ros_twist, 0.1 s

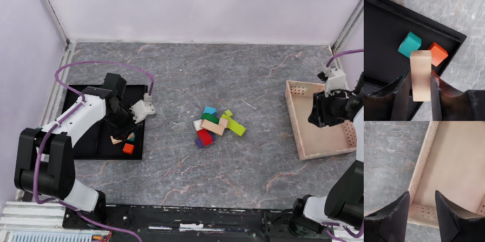R 300 -358 161, 58 28 -77, 37 -93 -5, 34. L 260 244 76, 14 -27 -95, -90 -44 -1, 23. Camera -184 24 955, 50 3 -87, 4 -100 -1

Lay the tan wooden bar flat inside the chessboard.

right_twist: {linear: {x: 0.000, y: 0.000, z: 0.000}, angular: {x: 0.00, y: 0.00, z: 0.00}}
right_gripper: {position: 0.035}
left_twist: {linear: {x: -0.013, y: 0.100, z: -0.061}, angular: {x: -0.03, y: 0.02, z: -0.02}}
left_gripper: {position: 0.000}
